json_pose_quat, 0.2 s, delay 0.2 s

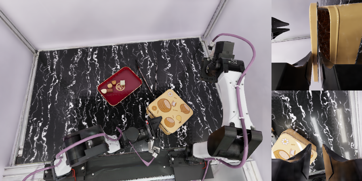R 336 -394 210, 47 -13 -88, -26 -97 0, 27. L 186 -174 87, 26 -95 -15, -2 15 -99, 13. Camera -19 -45 915, 41 -3 -91, -9 -100 -1
{"right": {"position": [0.336, -0.394, 0.210], "rotation": [0.033, 0.960, -0.127, 0.248], "gripper": 0.027}, "left": {"position": [0.186, -0.174, 0.087], "rotation": [0.094, -0.092, 0.752, -0.646], "gripper": 0.013}}

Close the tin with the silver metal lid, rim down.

{"right": {"position": [0.335, -0.394, 0.210], "rotation": [0.032, 0.960, -0.126, 0.247]}, "left": {"position": [0.190, -0.166, 0.084], "rotation": [0.076, -0.107, 0.743, -0.656], "gripper": 0.000}}
